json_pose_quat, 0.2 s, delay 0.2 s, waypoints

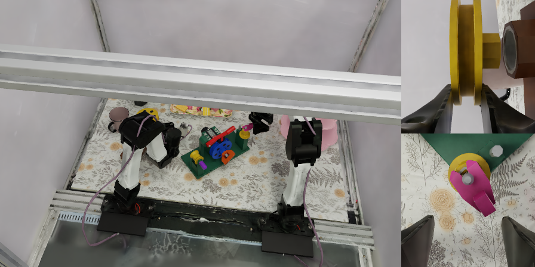R 339 -157 171, 0 61 -79, 100 -2 -2, 59. L 349 282 100, 87 49 -9, -8 -4 -100, 22. Camera -585 -59 1262, 62 8 -78, 13 -99 0
{"right": {"position": [0.339, -0.157, 0.171], "rotation": [0.232, -0.678, -0.661, -0.224], "gripper": 0.059}, "left": {"position": [0.349, 0.282, 0.100], "rotation": [0.582, -0.637, 0.375, -0.339], "gripper": 0.022}}

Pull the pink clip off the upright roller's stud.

{"right": {"position": [0.340, -0.147, 0.167], "rotation": [0.226, -0.675, -0.662, -0.233]}, "left": {"position": [0.348, 0.284, 0.086], "rotation": [0.584, -0.638, 0.370, -0.340], "gripper": 0.000}}
